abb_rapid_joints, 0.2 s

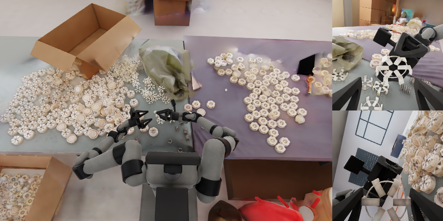R joints -34 29 -57 -79 94 28 -49, 437 89 170, 6 99 12, 35 9 -93, 60. L joints 9 73 -18 -117 58 -23 -45, 415 149 178, 44 -90 3, -89 -43 14, 67. Camera -188 19 1233, 52 1 -85, 3 -100 0
T_ROB_R: MoveAbsJ [-33.7,28.7,-56.6,-78.6,93.7,28.4,-49.3], vmax, fine, tool0;
T_ROB_R: g_MoveTo 59.5;
T_ROB_L: MoveAbsJ [9.2,72.5,-17.8,-116.7,58.3,-23.3,-44.6], vmax, fine, tool0;
T_ROB_L: g_MoveTo 66.9;

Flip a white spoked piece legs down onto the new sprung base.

T_ROB_R: MoveAbsJ [-36.1,27.3,-58.5,-79.1,88.5,26.2,-45.6], vmax, fine, tool0;
T_ROB_R: g_MoveTo 53.4;
T_ROB_L: MoveAbsJ [5.0,76.5,-16.4,-115.5,55.8,-18.3,-46.6], vmax, fine, tool0;
T_ROB_L: g_MoveTo 57.7;
